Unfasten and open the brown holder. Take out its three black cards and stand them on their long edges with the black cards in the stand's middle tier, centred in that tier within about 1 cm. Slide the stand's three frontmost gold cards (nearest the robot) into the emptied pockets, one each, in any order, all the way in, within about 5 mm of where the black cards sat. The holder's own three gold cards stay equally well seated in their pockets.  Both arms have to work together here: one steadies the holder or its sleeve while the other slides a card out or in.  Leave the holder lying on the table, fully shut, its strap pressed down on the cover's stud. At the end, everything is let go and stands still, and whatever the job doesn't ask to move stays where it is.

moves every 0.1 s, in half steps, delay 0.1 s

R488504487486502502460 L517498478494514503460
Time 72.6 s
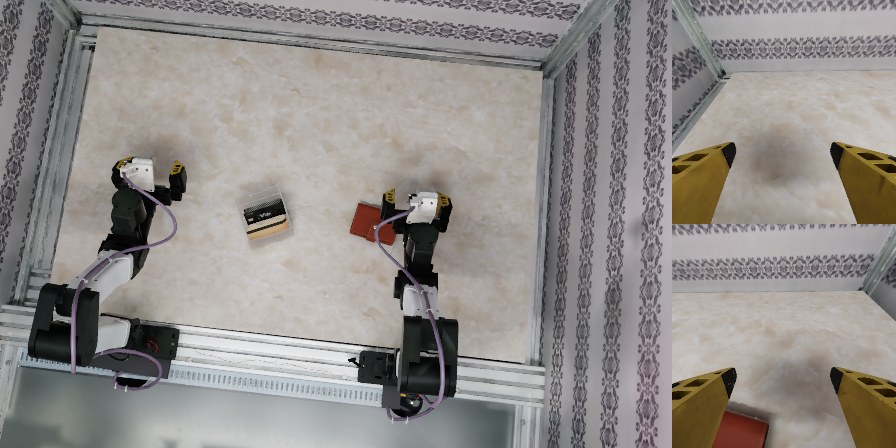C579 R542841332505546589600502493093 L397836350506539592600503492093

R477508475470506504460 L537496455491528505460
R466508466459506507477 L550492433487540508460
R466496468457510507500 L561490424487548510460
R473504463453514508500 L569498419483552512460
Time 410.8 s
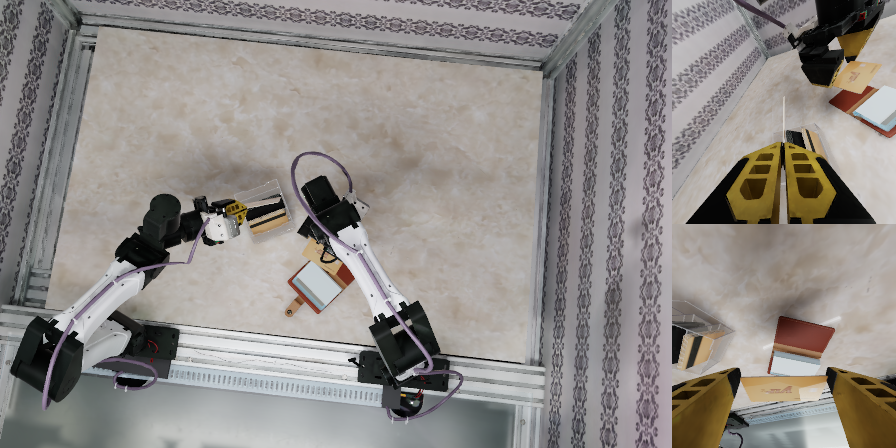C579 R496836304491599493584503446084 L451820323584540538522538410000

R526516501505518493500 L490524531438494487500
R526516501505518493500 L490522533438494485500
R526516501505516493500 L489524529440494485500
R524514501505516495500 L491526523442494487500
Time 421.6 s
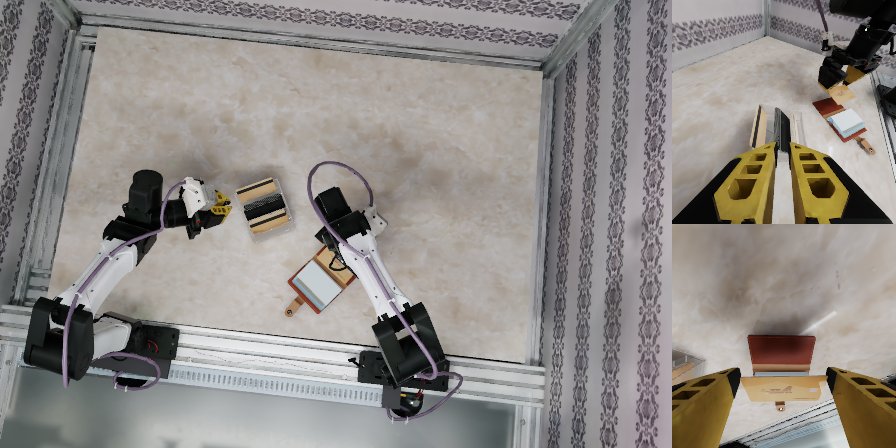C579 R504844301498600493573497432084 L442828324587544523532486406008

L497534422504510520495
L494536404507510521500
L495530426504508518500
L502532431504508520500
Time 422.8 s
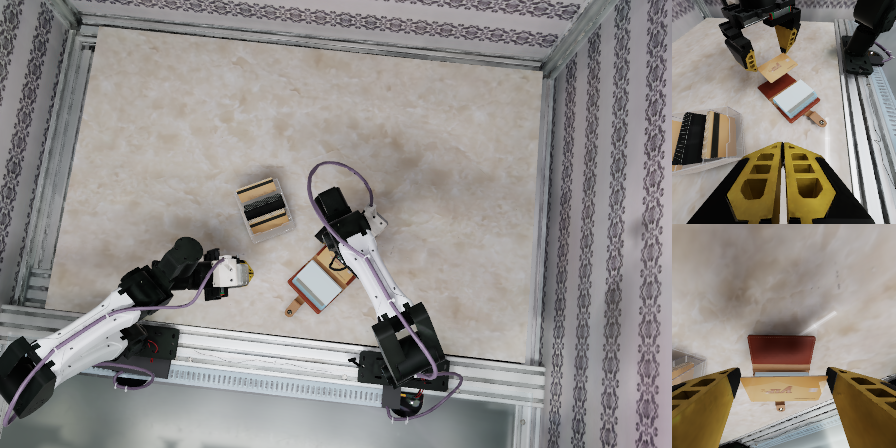C579 R504844301498600493573497432084 L454833290581558510510504401000

L581518486513496508500
L568502498512492503500
L576496509514490498500
L582502510514490496500
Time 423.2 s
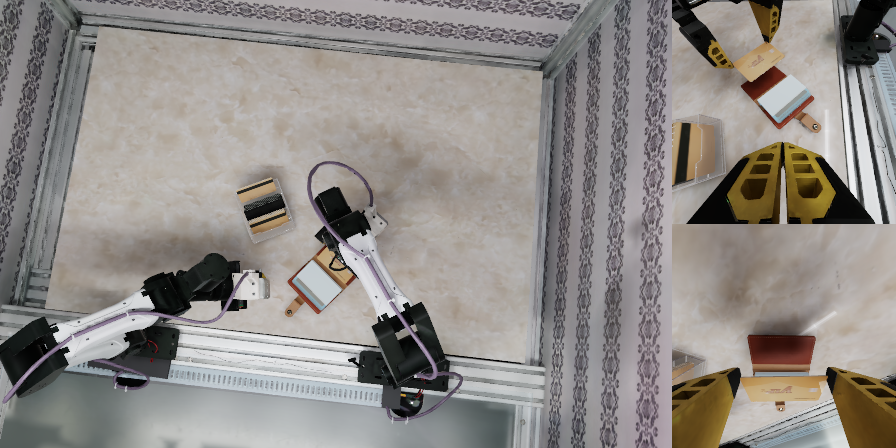C579 R504844301498600493573497432084 L462838284576564508505507400000

L591514501514494498500
L573510503512492497500
L566504510511490493500
L562502515509490491500
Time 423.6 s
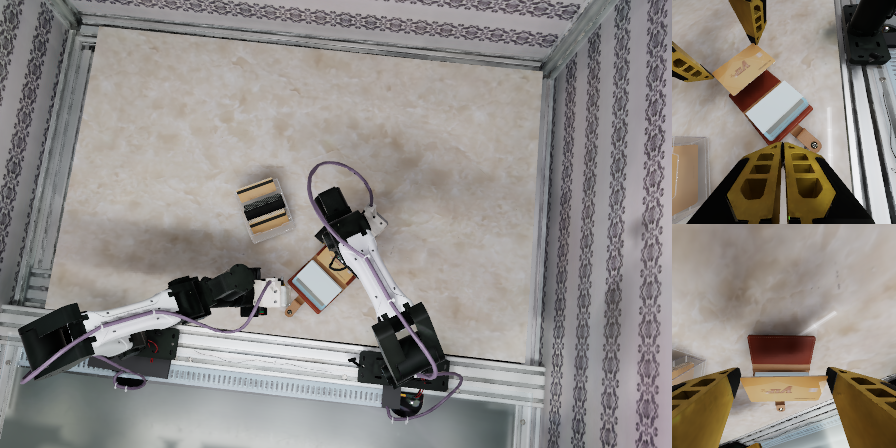C579 R504844301498600493573497432084 L472842281574567509503510401000

L562506513509490491500
L556508509507492491500
L551504508507492491500
L548500510507492491500
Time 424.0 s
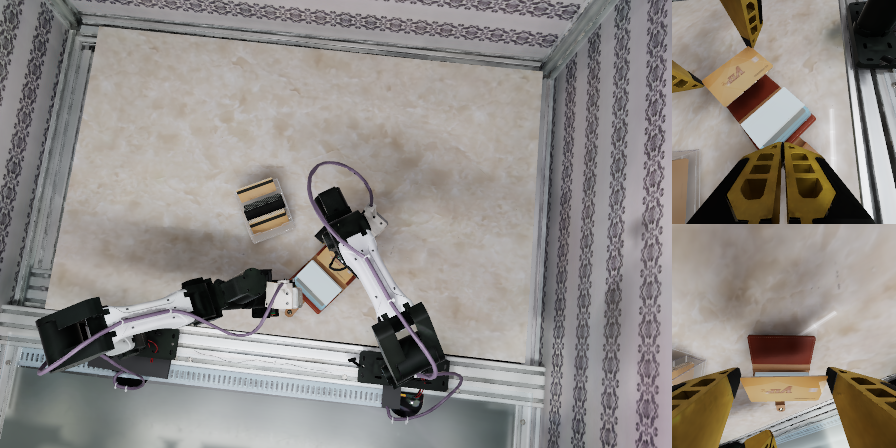C579 R504844301498600493573497432084 L477845281574567510504511401000

L543498509507492491500
L539500507505494493500
L539502507505494493500
L539504507505494493500
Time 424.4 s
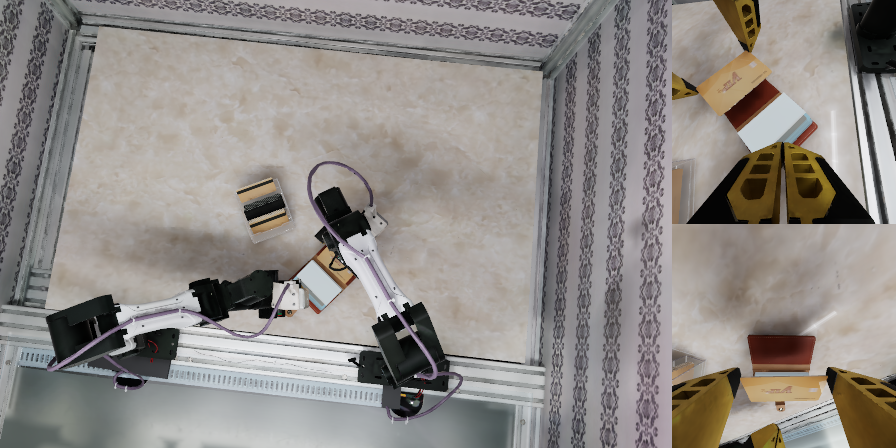C579 R504844301498600493573497432084 L480846281574566511504512401000

L533504506505494493500
L529500507505494493500
L525496507505492493500
L523496507505494495500
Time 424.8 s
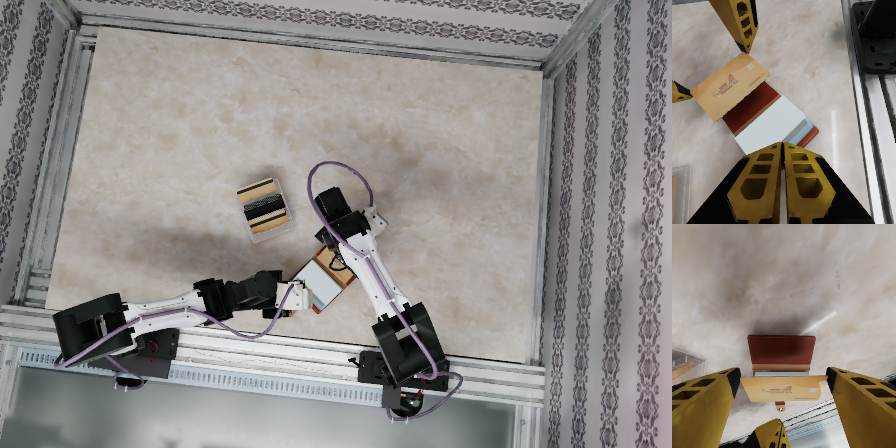C579 R504844301498600493573497432084 L482847281575566511504512401000

L523498505503494496500
L523498507503494496500
L517500506503494496500
L511498505502496496500
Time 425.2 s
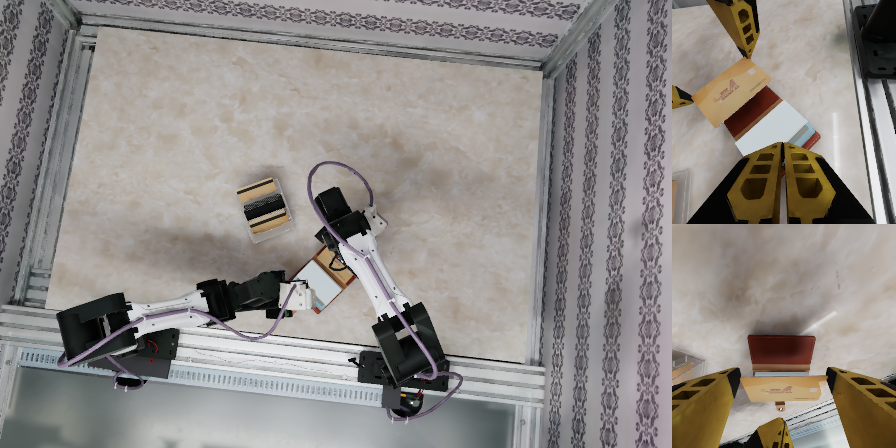C579 R504844301498600493573497432084 L484847281575565513505513401000

L504496503
hold
hold
hold
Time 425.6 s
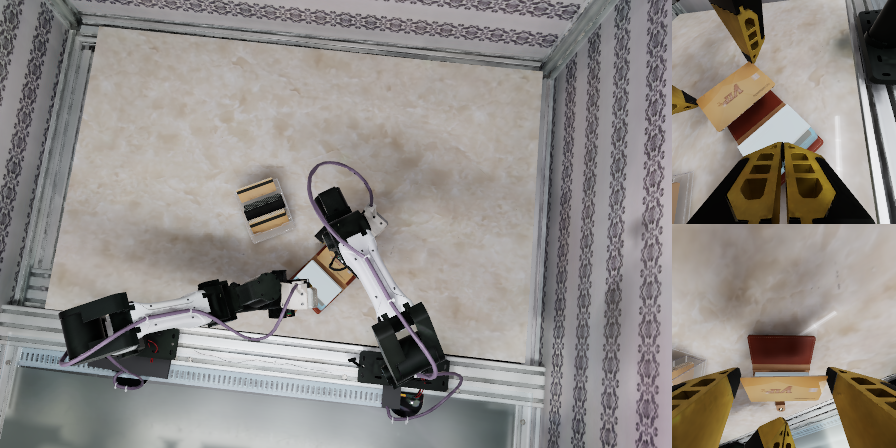C579 R504844301498600493573497432084 L485847282576563514507514401000

hold
L498504498
L498504498
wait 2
R502516502497502504500
R502530504495502507500
R505540505493504509500
R502548500491502507500
R503554492487500506500
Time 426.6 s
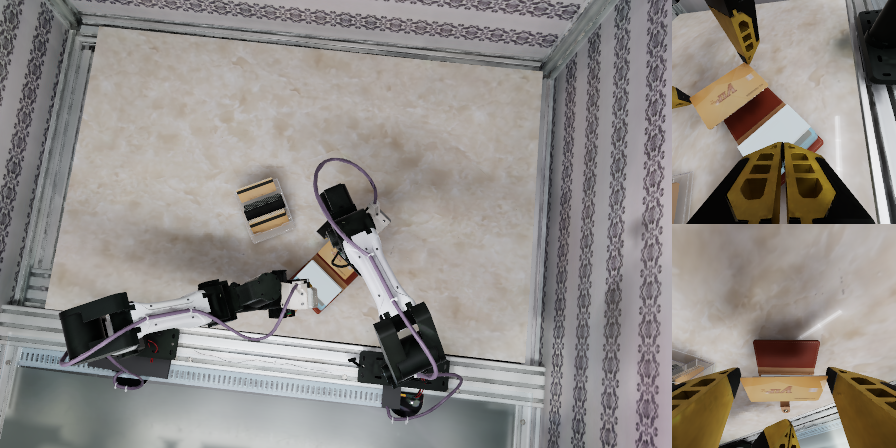C579 R505845304494600495571501430084 L485847282576563514507514401000

R503556488484498504500
R502552486486498504500
R502548486486498502500
R502546484488498501500
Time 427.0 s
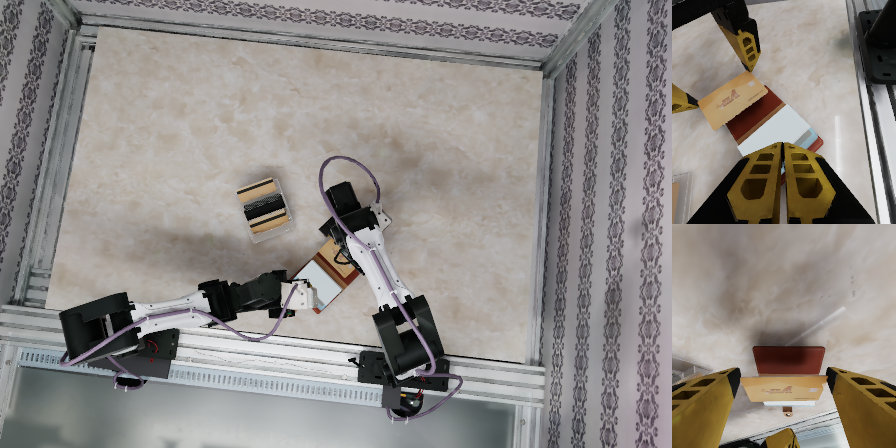C579 R505848304491599493570502429084 L485847282576563514507514401000

R502548484488496499500
R502544482488496499500
R502540482488496497500
R504536479490498497500
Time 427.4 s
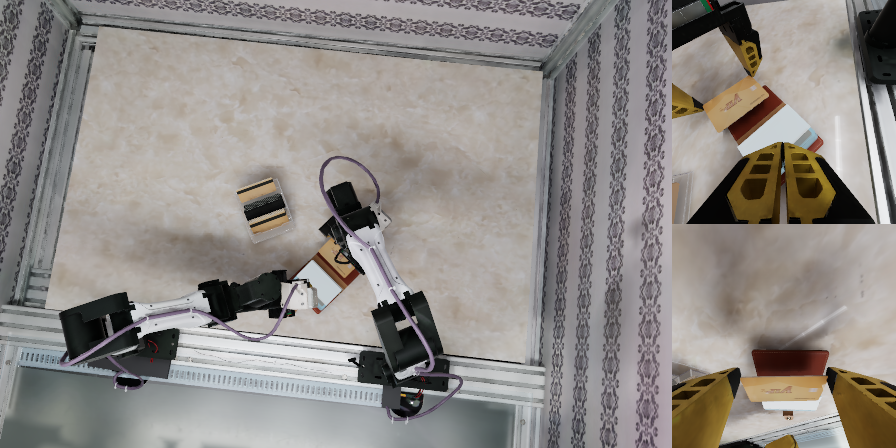C579 R505850305490599493570502429084 L485847282576563514507514401000

R504534479490498497500
R506532479490498497500
R504530479490498497500
R502526482490498497500
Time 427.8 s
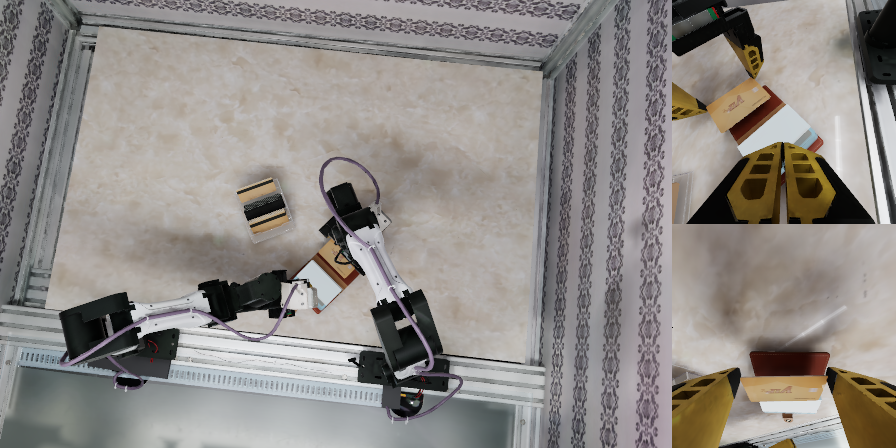C579 R505852304490599492570501429084 L485847282576563514507514401000

R501516488494498499500
R500506496
hold
hold
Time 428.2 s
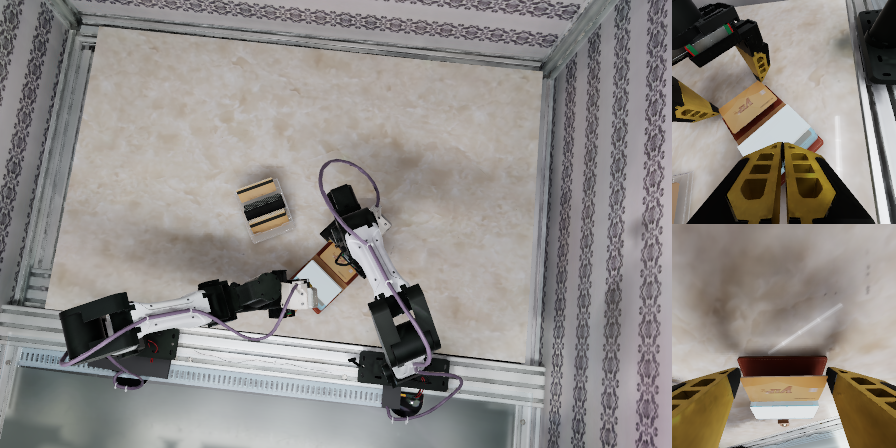C579 R506855303491599488571498429084 L485847282576563514507514401000

hold
L505518505
L507530509
L507528509
L509520509
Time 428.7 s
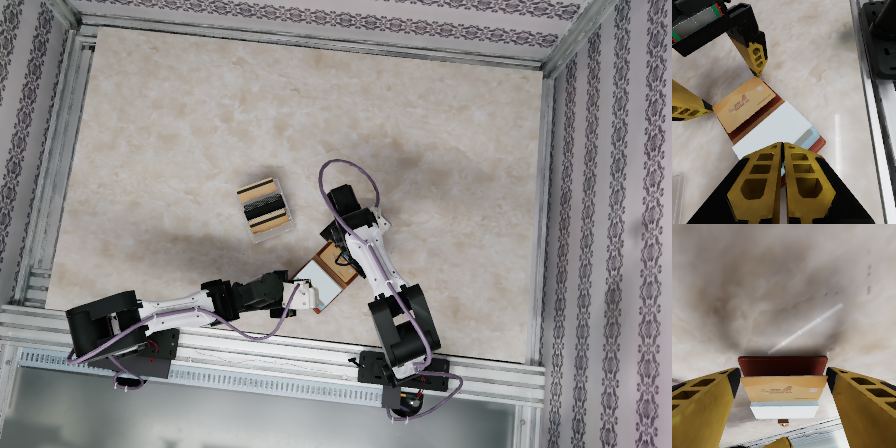C579 R506855303491599488571498429084 L485851282575565514507513401000

L513510510
L511508511
L507508509
L505504507
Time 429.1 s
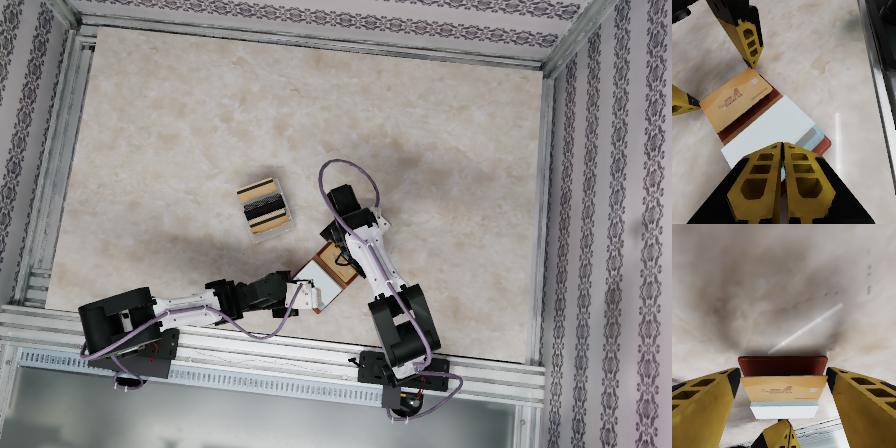C579 R506855303491599488571498429084 L486854282575565514507513401000

L501508506
L497512504
L492516503
L488520503
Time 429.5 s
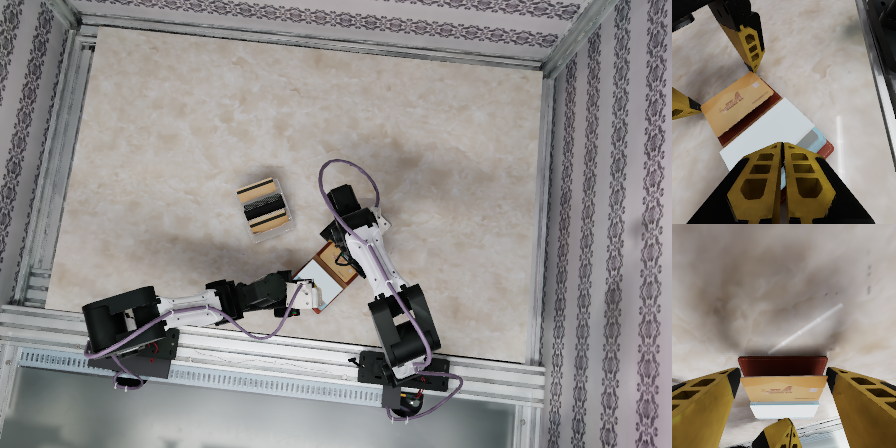C579 R506855303491599488571498429084 L487854282577562514507514401000

L488520501
L488520501499500506500
L488520501499500508500
L486520502499500508500
